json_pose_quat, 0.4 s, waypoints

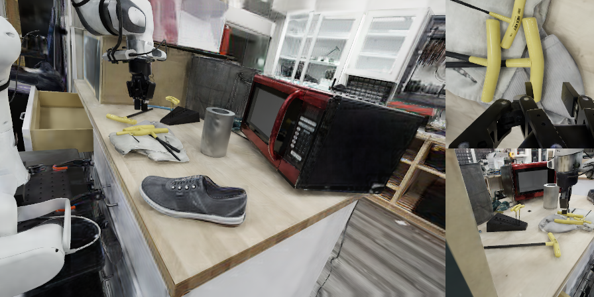R 387 121 102, -1 -20 -98, -29 94 -19, 38. Camera 127 -662 311, 61 70 -37, 78 -59 19
{"arm": {"position": [0.387, 0.121, 0.102], "rotation": [0.018, 0.144, -0.984, 0.099], "gripper": 0.038}}

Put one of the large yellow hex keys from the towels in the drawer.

{"arm": {"position": [0.426, 0.041, 0.108], "rotation": [0.002, 0.023, -1.000, -0.001]}}
